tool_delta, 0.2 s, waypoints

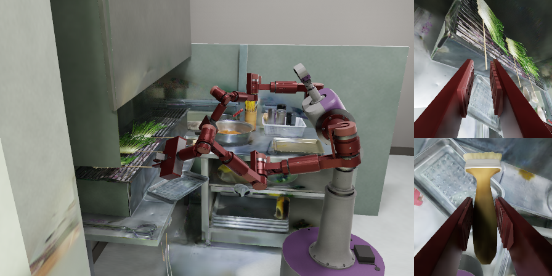R -53 704 1793, -51 86 -1, -16 -9 98, 22. L -215 630 1411, -69 45 57, 12 -70 70, 16. Base. Camera 897, 0 34 94, 100 0 0

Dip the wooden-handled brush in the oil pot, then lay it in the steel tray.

R500500503500501500478 L500500500500500500501 B500500500
